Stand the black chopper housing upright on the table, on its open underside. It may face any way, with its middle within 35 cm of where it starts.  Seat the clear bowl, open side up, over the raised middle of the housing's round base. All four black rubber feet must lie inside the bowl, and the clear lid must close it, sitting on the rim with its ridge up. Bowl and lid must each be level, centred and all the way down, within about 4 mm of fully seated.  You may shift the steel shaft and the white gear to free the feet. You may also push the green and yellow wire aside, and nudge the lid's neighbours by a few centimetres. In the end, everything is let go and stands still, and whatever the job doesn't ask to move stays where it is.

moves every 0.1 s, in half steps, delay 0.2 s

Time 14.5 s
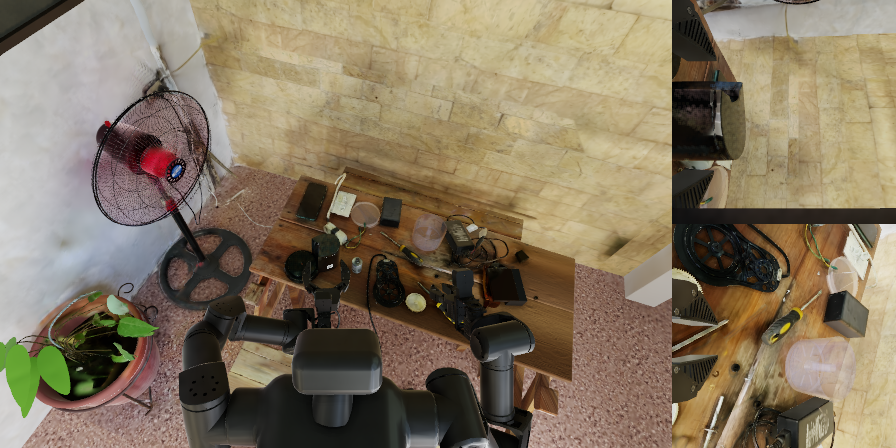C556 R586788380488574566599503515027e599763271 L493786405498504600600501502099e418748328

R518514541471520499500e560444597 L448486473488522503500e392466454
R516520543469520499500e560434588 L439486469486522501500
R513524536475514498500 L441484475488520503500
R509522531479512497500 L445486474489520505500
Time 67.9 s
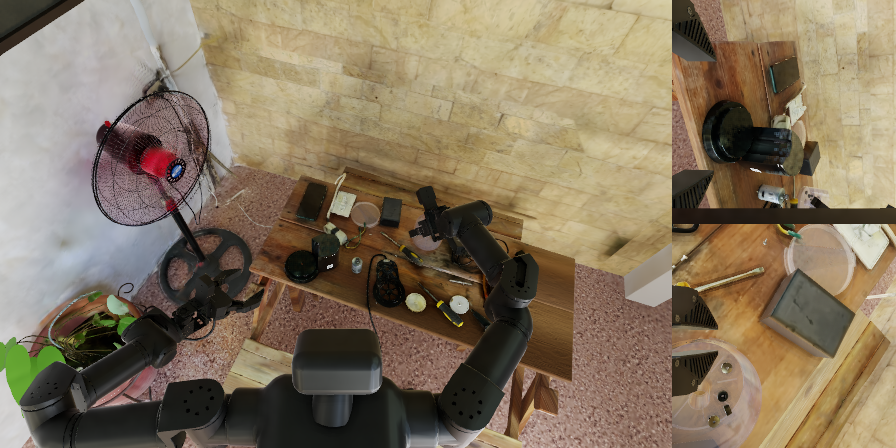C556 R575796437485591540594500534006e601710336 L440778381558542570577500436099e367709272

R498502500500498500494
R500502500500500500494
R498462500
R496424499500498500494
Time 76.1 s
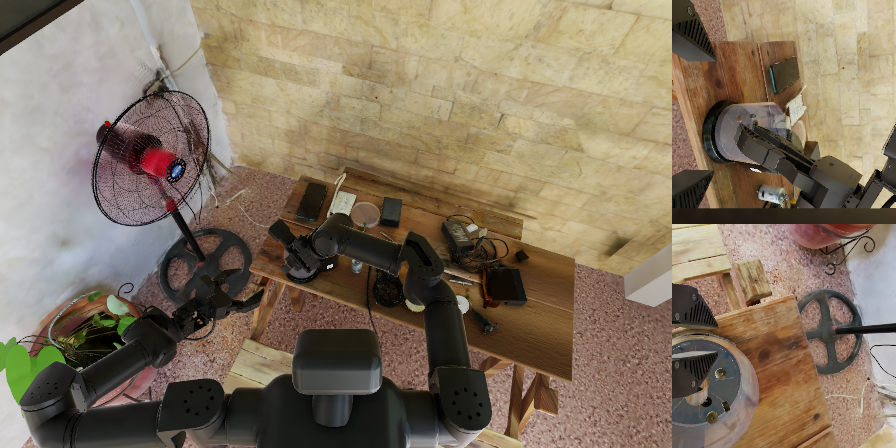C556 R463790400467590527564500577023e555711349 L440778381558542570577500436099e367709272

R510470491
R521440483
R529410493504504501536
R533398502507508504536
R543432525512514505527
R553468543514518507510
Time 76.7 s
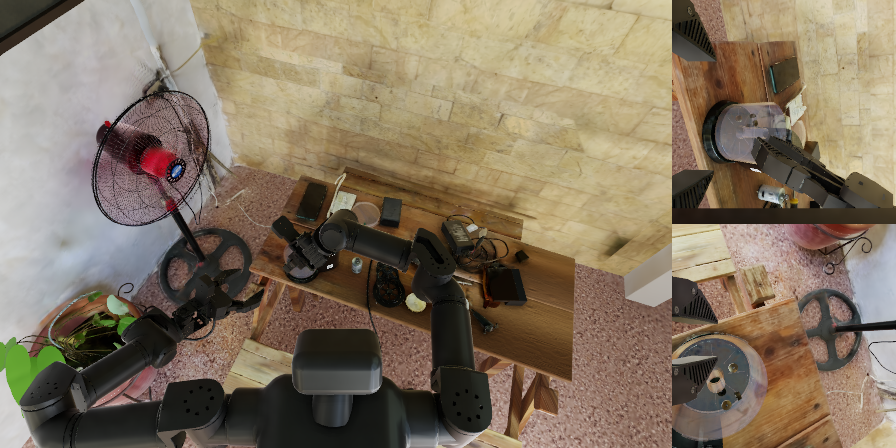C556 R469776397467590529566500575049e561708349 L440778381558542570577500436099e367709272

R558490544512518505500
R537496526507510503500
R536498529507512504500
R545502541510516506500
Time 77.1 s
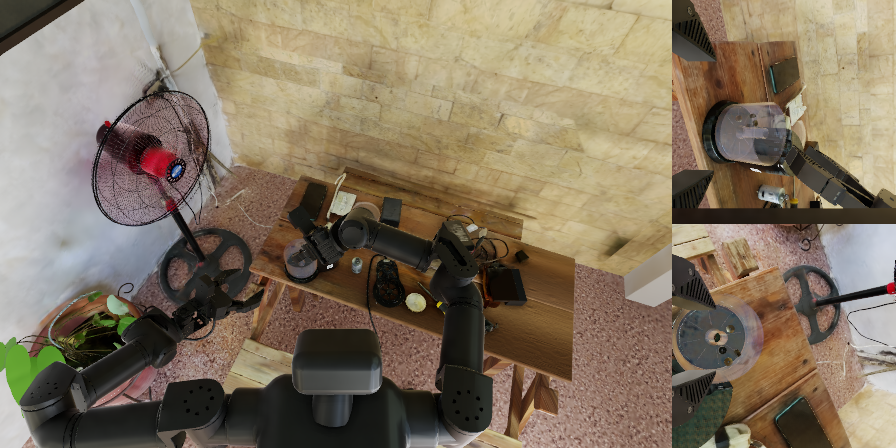C556 R479772405468586540574496567058e572709348 L440778381558542570577500436099e367709272

R559506548510518506500
R538504528507512504500e526526490
R538504530507512504500e526528488
R544506537508516506500
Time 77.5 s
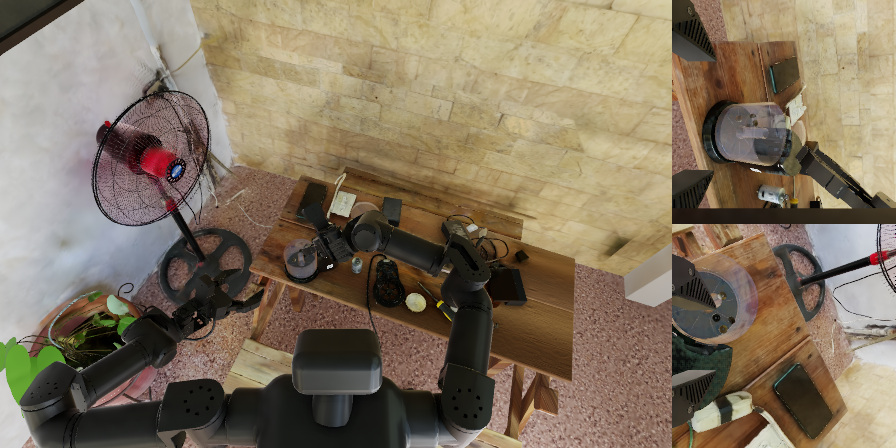C556 R488773414470581550581495558058e579713346 L440778381558542570577500436099e367709272

R556506546510520506500
R538504528507512504500
R538504530507510504500
R545504541510514506500
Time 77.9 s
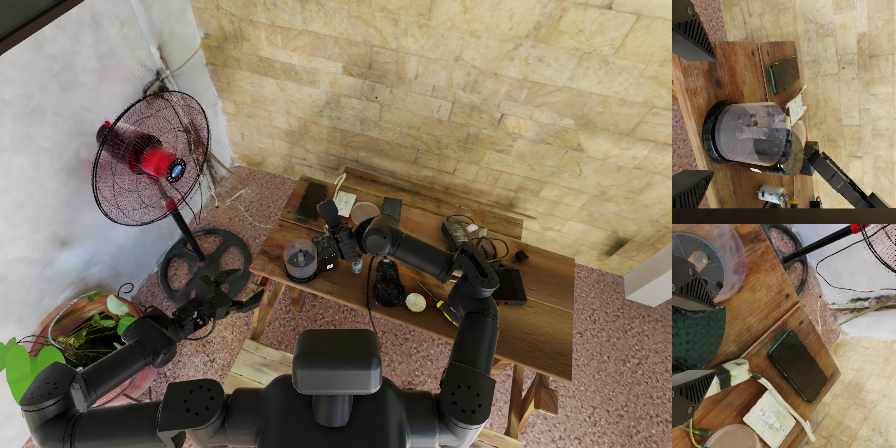C556 R497774421473578557587495549058e584717343 L440778381558542570577500436099e367709272

R557508548510520506500
R535506527507512503500
R538506528507512503500
R549504542510516506500e515526484
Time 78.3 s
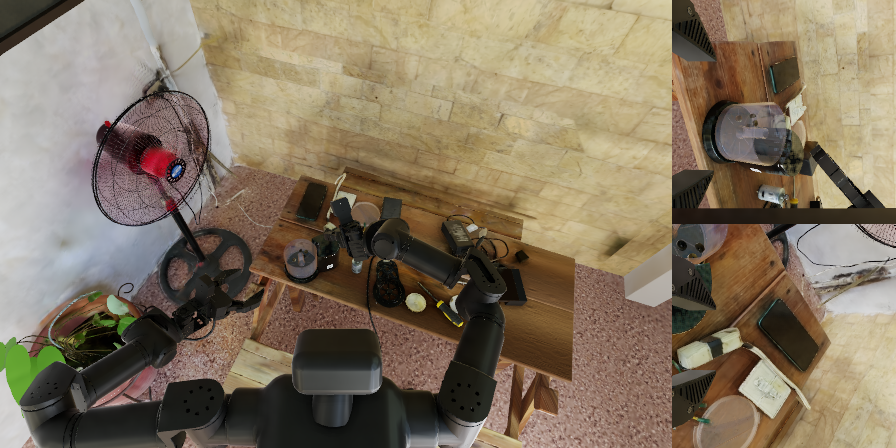C556 R505775429476573564591495540058e588720341 L440778381558542570577500436099e367709272

R559508548510518506500e516532482
R538508530505514505500
R536508530507512504500
R547508542510516506500
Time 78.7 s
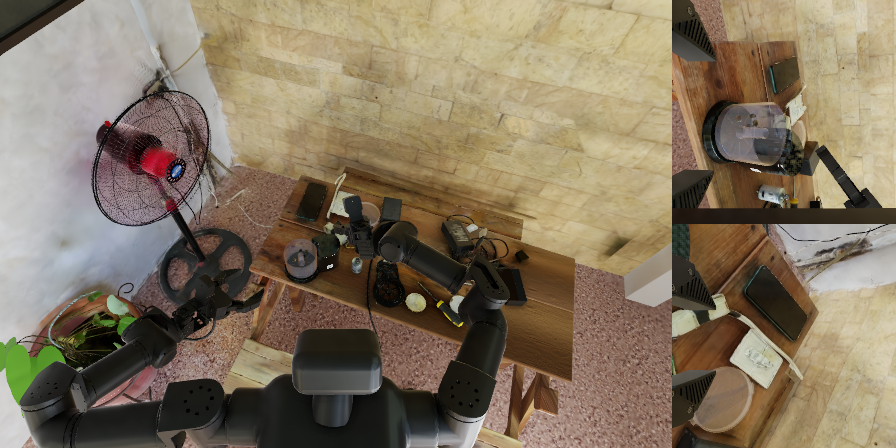C556 R514776437481567572595496529058e591724338 L440778381558542570577500436099e367709272

R561516549510520506500
R538512532505512503500
R534518531505510503500
R539520544509514504500
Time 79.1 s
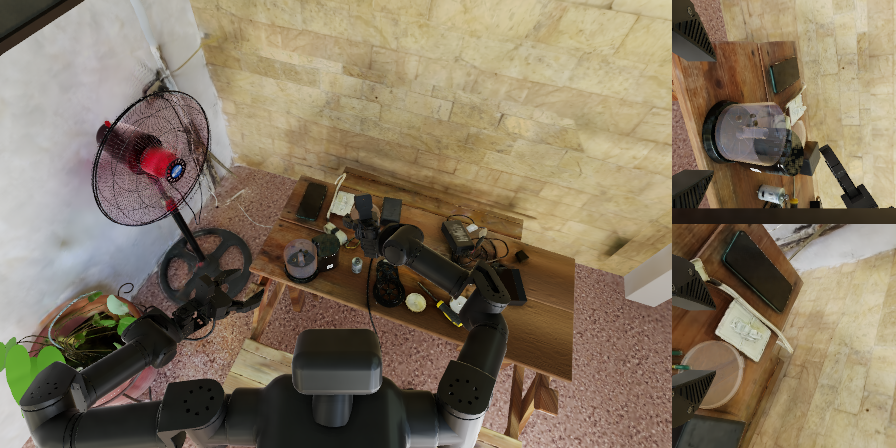C556 R523778444486563576598497520058e591727337 L440778381558542570577500436099e367709272

R544532545507516504500
R528546541505510503500
R518552539502506501500
R511552530500504502500
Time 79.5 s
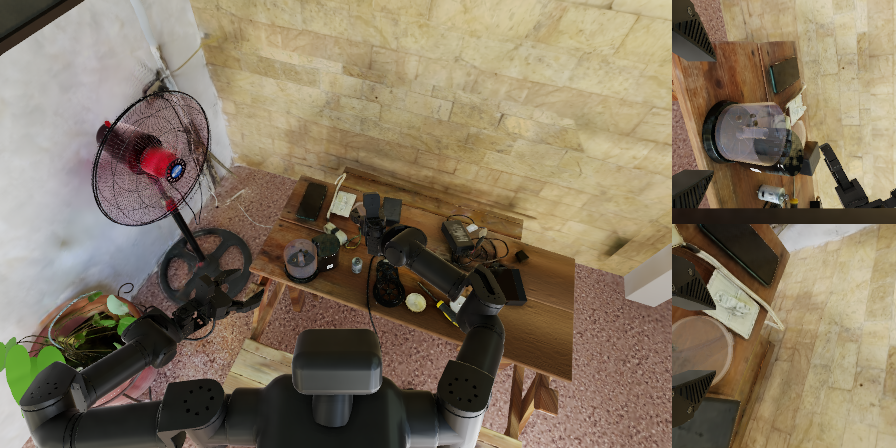C556 R530783454491557581599499512058e589730337 L440778381558542570577500436099e367709272

R508528517e479518499
R505524511e481518498
R499524515
R499528513
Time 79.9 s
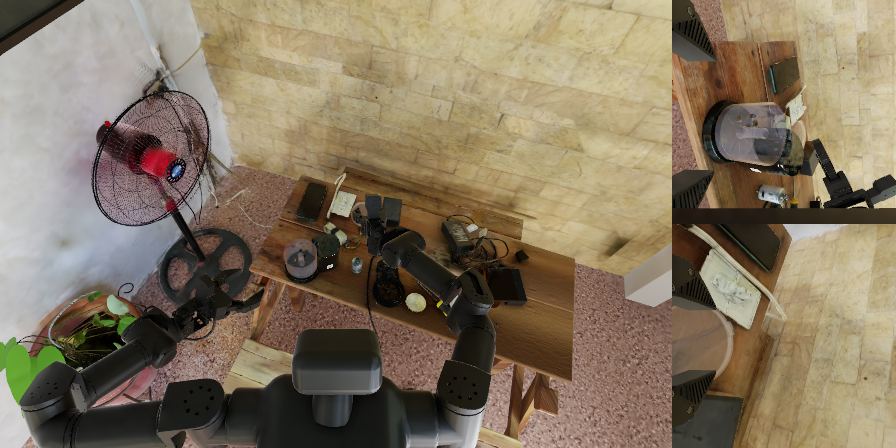C556 R531790458492557582599500510058e584733337 L440778381558542570577500436099e367709272

R500522510
R500518508
R501514506
R501512506
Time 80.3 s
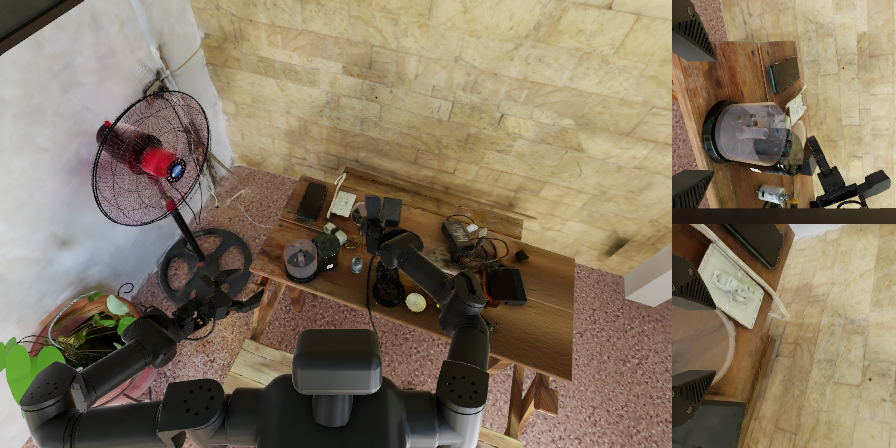C556 R531795461492557582599500510058e580735338 L440778381558542570577500436099e367709272

R499512506
R499514506
R499512506
R500508502
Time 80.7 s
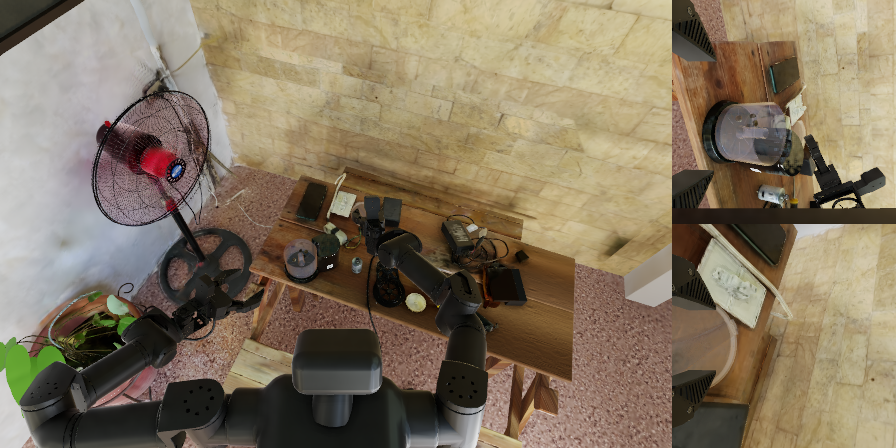C556 R531798462492557582599500510058e578735338 L440778381558542570577500436099e367709272

hold
hold
hold
hold
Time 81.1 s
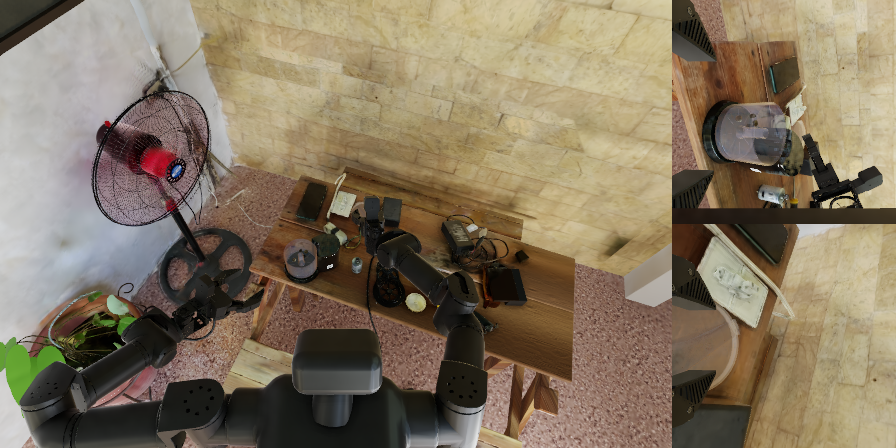C556 R531798462492557582600500510058e574736339 L440778381558542570577500436099e367709272

R499514523
R497528546
R499526546
R500516535
R504512524
R504506518
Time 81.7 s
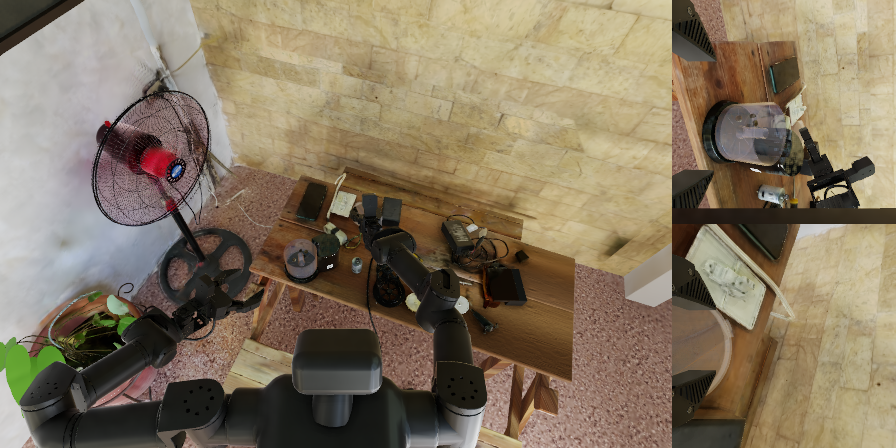C556 R529804470491557582599501511058e563734341 L440778381558542570577500436099e367709272

R505502505500502498487
R505500495500502498487
R503500493498500500460
R501502496498500500460
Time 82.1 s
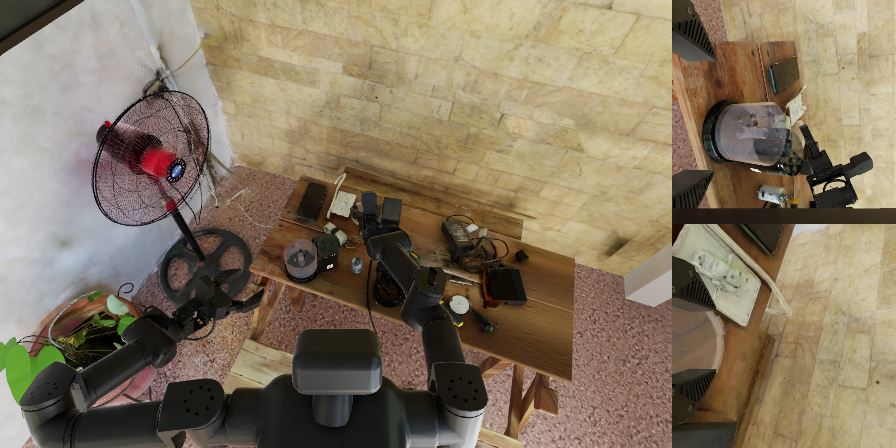C556 R530804472492557582600500510050e556733342 L440778381558542570577500436099e367709272

R500504498498500500461
R500506498498500500474
R501506496498500500474
R501506496498500500474
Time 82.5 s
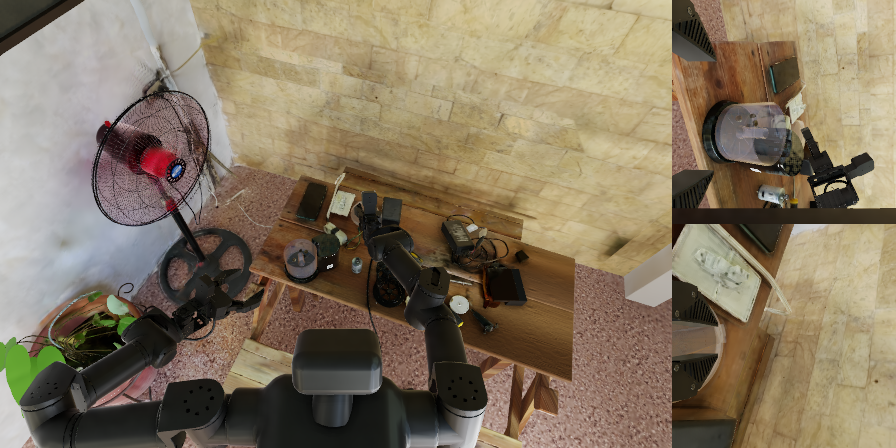C556 R530803472492557582600500510027e559733342 L440778381558542570577500436099e367709272

R501472496
R501438498500498500490
R499408504
R498400509504496501490
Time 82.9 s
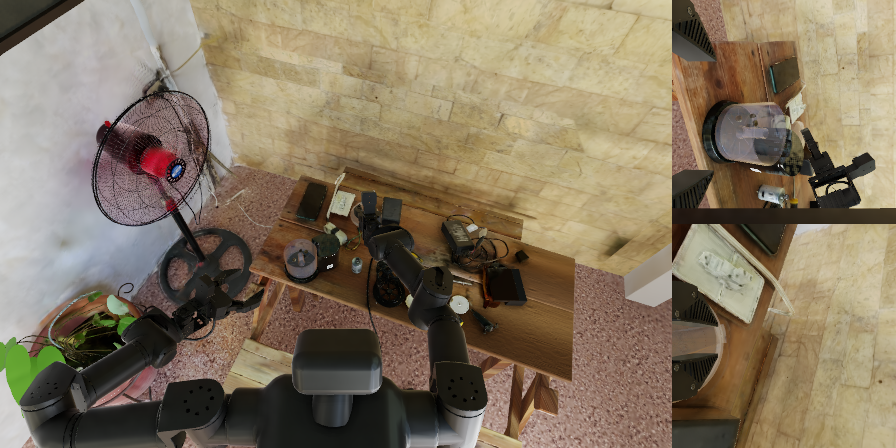C556 R530800470492558581599500510026e563732342 L440778381558542570577500436099e367709272

R489402498502494501490
R483406490502494501490
R460416470505490503490
R444426456507488503490e542506486
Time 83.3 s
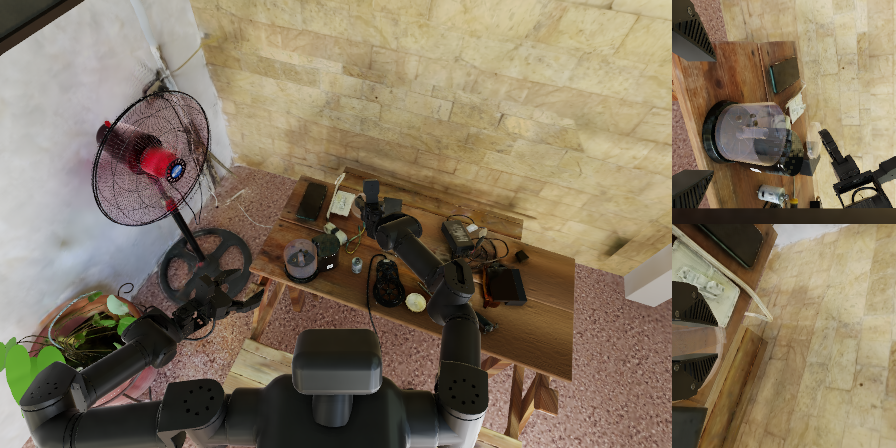C556 R528783469489558581599500513026e574728343 L440778381558542570577500436099e367709272

R440450448505486503490e529516485
R443468450503488503490
R450478452502490501490
R466484471502492501490
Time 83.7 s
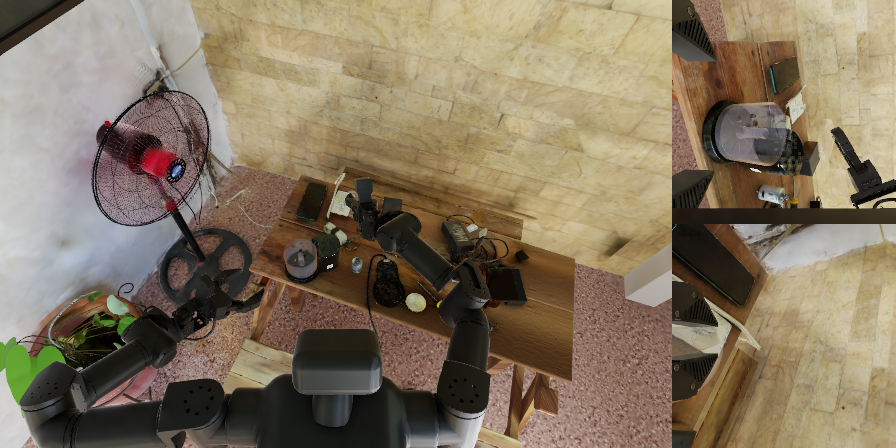C556 R517773459482556581598501522026e581728341 L440778381558542570577500436099e367709272

R468486469502492501490
R460486460502492501490
R445484449503490503490
R466488469500494502490
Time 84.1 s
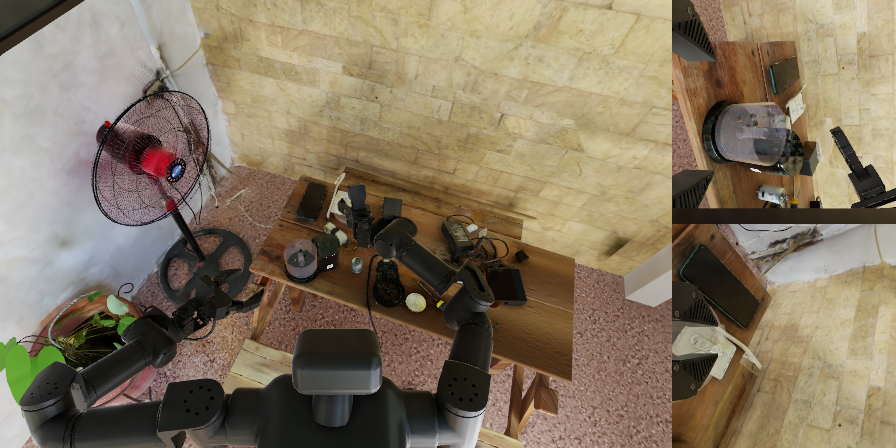C556 R509771451476555580596501528026e583730339 L440778381558542570577500436099e367709272

R468488469500492502490
R458484461502490501490
R445484449503490503490e498522490
R465490467502494501490e496518493
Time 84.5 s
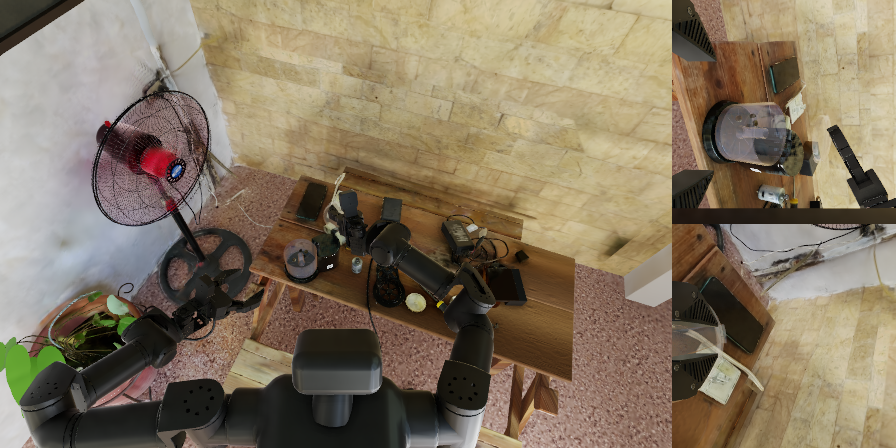C556 R501769444471554579594502533026e584732338 L440778381558542570577500436099e367709272

R464490468502492501490
R458484461502492501490
R447484451502490501490
R464490468502492501490
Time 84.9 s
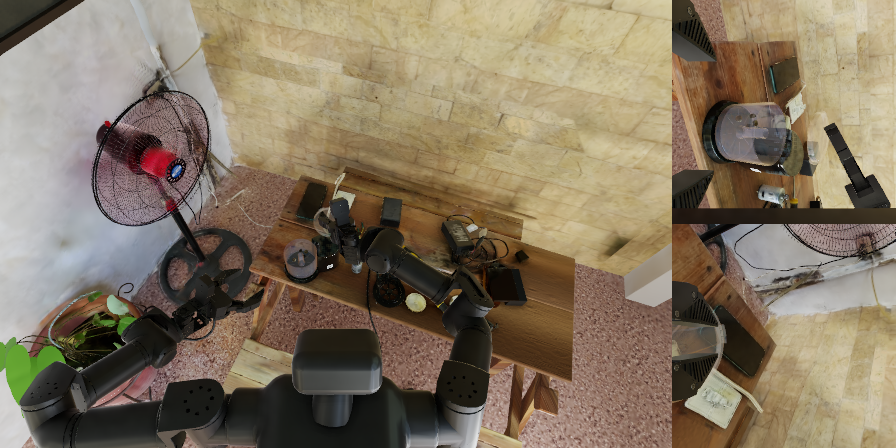C556 R491767435466553578592503539026e583734337 L440778381558542570577500436099e367709272

R463490466502492501490
R457488457502490501490
R444486447502488501490
R465490467502494501490e486516495
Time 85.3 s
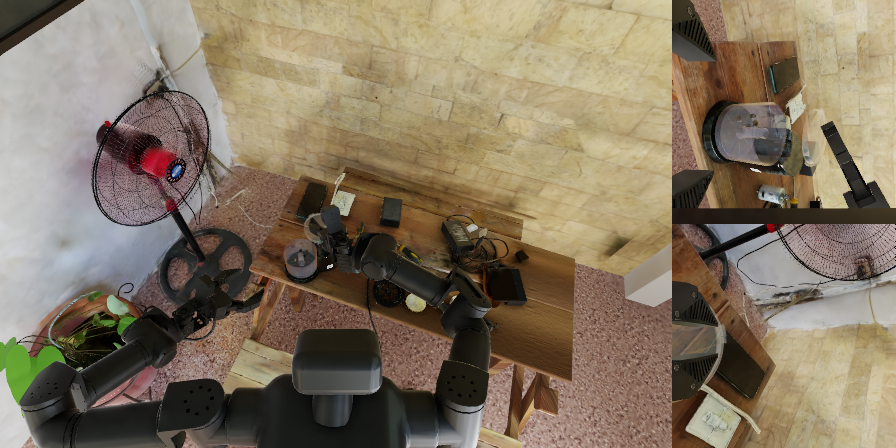C556 R484766428461552576590503544026e582736337 L440778381558542570577500436099e367709272

R463494466500492502490e484520494
R460494462500492502490
R456492461502492501490
R466492469502494501490
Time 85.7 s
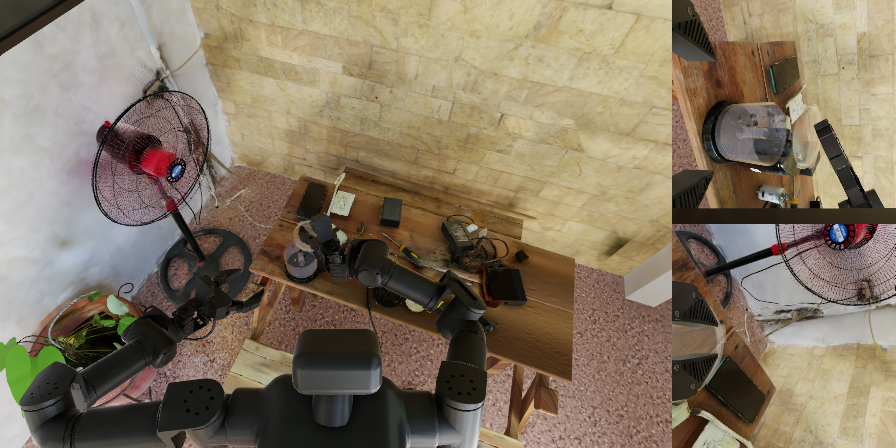C556 R476765420456551574587503549026e579739336 L440778381558542570577500436099e367709272

R476506477
R485514487502496501490
R489518490
R494514491
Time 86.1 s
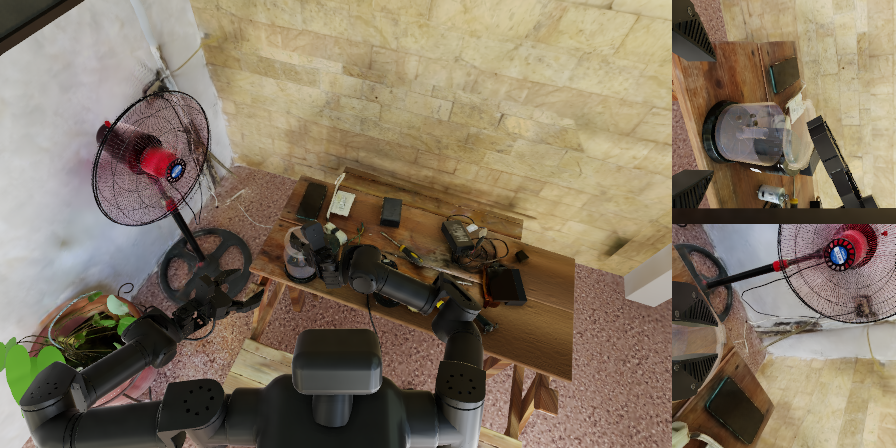C556 R470767415453550573585503553026e577740335 L440778381558542570577500436099e367709272

R495510495
R495508495
R495508495
R495508495
